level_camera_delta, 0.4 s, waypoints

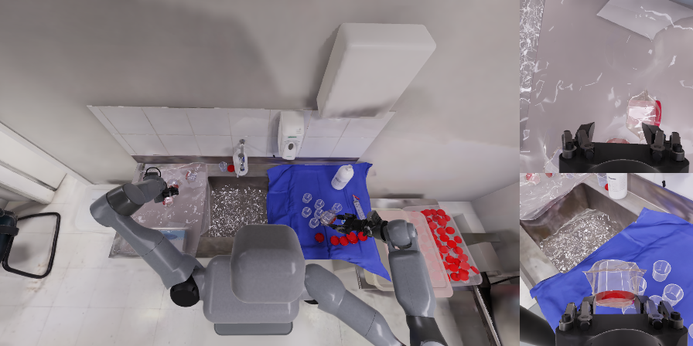R 359 1009 288, -51 79 35, 65 9 75, 51. L -486 1188 483, -4 98 20, -96 1 -28, 68. Camera 1637, 2 88 47, 100 -2 0

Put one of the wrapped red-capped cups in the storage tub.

R500501500500500500497 L460503491493506510499
